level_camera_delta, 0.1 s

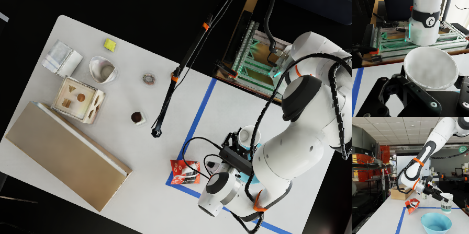R 282 1149 -9, 53 41 74, 81 0 -58, 78. Camera 1318, 0 100 5, 100 0 0

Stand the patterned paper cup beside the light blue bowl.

R518484473500492500499
